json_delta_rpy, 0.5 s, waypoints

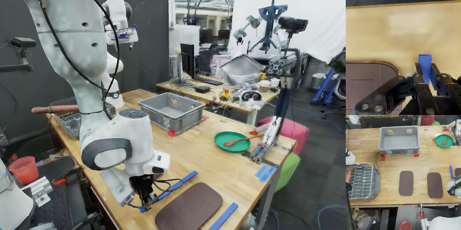R 350 -146 31, -2 0 -100, -8 100 0, 18. Camera 219 -526 546, 51 75 -43, 81 -58 -5

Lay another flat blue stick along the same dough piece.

{"arm": {"position": {"x": 5.6, "y": 0.9, "z": -16.0}, "rotation": {"roll": 0.1, "pitch": -0.8, "yaw": 0.2}, "grip": 0.00}}
